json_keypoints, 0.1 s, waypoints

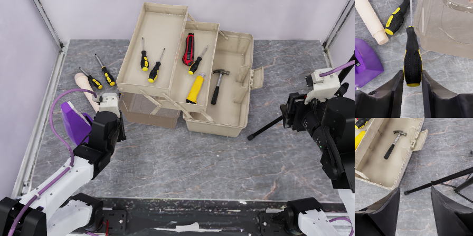R 248 -255 306, 92 17 -34, 18 -98 0, 46. L 295 254 104, 86 5 -51, 6 -100 0, 22. Camera -169 17 962, 50 3 -87, 2 -100 -3
{"right": {"points": [137.3, -276.0, 346.9, 242.1, -222.9, 306.0, 254.3, -287.6, 306.1]}, "left": {"points": [192.0, 247.2, 164.8, 296.4, 232.5, 103.7, 293.9, 274.8, 103.9]}}

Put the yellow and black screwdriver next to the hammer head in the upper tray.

{"right": {"points": [137.0, -274.8, 346.7, 242.7, -222.8, 306.6, 254.2, -287.5, 306.8]}, "left": {"points": [207.2, 242.8, 235.4, 303.1, 264.7, 165.9, 297.8, 283.9, 167.6]}}
